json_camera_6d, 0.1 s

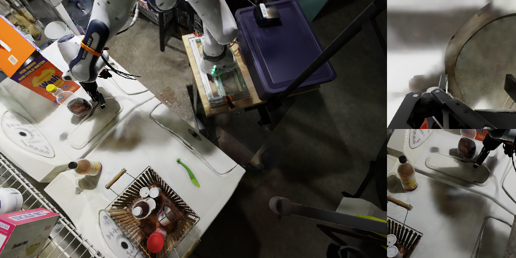R -501 -132 964, -2 64 77, 76 51 -40, 71. Camera 930, 0 -27 -96
{"arm": {"position": [-0.501, -0.132, 0.964], "rotation": [0.647, -0.580, 0.495, 0.762, 0.510, -0.399], "gripper": 0.071}}

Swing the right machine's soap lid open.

{"arm": {"position": [-0.502, -0.130, 0.961], "rotation": [0.647, -0.566, 0.511, 0.762, 0.496, -0.417], "gripper": 0.071}}
